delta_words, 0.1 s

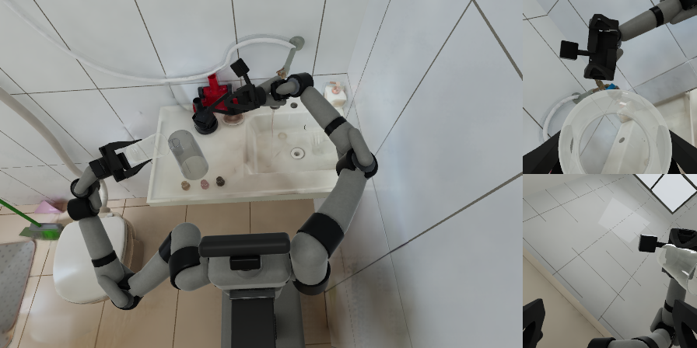R -124 594 526, -79 -31 -53, -56 71 43, 89. L -344 661 426, 92 -16 35, 37 60 -71, 56. Camera 1028, -2 88 47, 100 2 0

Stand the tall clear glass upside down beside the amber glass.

R right 17 up 6 near 10 tipaway 0 open 1 L left 19 down 56 away 15 tipnear 13 ccw 3 tipleft 8 close 40
